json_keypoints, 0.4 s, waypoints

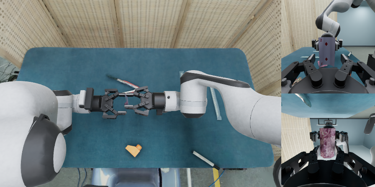R 480 59 185, -7 100 1, -100 -7 0, 44. L 475 77 153, 7 -100 0, -100 -7 0, 74. Camera 248 2 856, 37 1 -93, 6 -100 2
{"right": {"points": [487.5, -61.0, 184.0, 511.3, 60.8, 184.6, 447.9, 56.6, 184.7]}, "left": {"points": [467.1, 196.9, 153.1, 428.3, 74.0, 153.4, 521.9, 80.3, 153.2]}}

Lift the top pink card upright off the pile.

{"right": {"points": [487.2, -61.5, 184.1, 510.8, 60.4, 184.5, 447.0, 56.0, 184.5]}, "left": {"points": [467.8, 196.0, 151.5, 429.2, 73.0, 151.5, 523.0, 79.5, 151.6]}}
